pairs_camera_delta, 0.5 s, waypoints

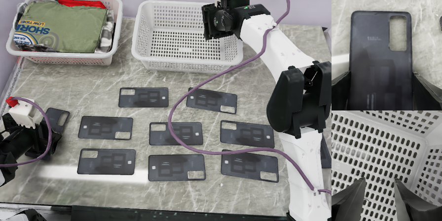R 153 -264 821, -20 -32 93, 96 -24 13, 38. L -357 64 731, 20 -46 87, 98 18 -13, 76. Camera 702, 0 -46 -89

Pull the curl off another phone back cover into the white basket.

R: position x=+2 y=-9 z=-7 rotation rx=+1.3 ry=+0.0 rz=+1.3 grip=+20 | L: position x=-9 y=-2 z=+3 rotation rx=-0.4 ry=-2.4 rz=-1.1 grip=-13
